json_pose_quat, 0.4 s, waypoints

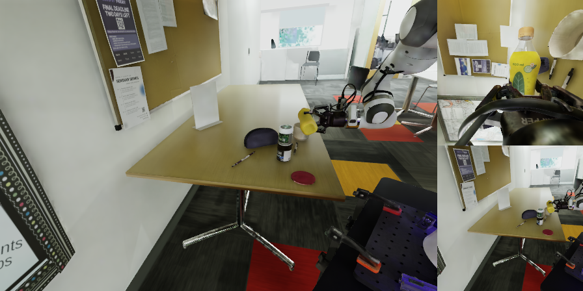R 544 -449 152, 90 44 -6, -2 -8 -100, 60. Camera 140 496 514, 66 -60 -45, -70 -71 -6
{"arm": {"position": [0.544, -0.449, 0.152], "rotation": [0.572, -0.628, 0.365, -0.382], "gripper": 0.060}}

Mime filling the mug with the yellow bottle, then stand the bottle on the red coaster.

{"arm": {"position": [0.541, -0.449, 0.134], "rotation": [0.571, -0.636, 0.396, -0.336], "gripper": 0.019}}
